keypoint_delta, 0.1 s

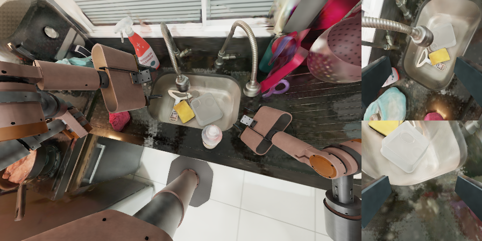R 147 546 145, -29 77 57, 54 -37 76, 78. L -156 339 218, 35 85 40, 17 37 -92, 78. Camera 752, -20 95 25, 98 20 0

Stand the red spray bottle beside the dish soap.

R500500500498502496503499503 L500501502502501497498498505
